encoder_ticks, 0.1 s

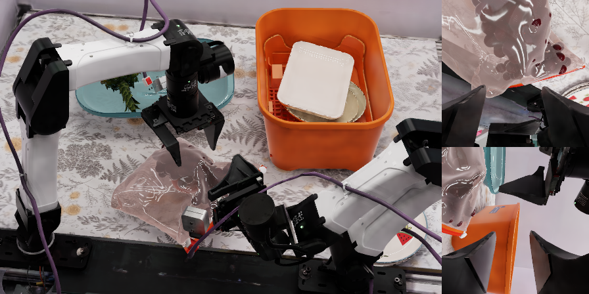R joints 106 59 12 31 68 -76, 113 -68 179, 80 59 -11, 8 8 99, 45. L joints -54 103 93 -81 -2 -94, 172 20 154, 3 3 -100, 64 -77 0, 70. Camera -694 -139 1145, 66 8 -74, 12 -99 0
3249,2714,2190,2398,2824,1185,45,1429,3220,3110,1132,2020,982,70

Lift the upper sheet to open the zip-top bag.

3249,2714,2190,2398,2824,1183,45,1421,3224,3064,1171,2011,962,70
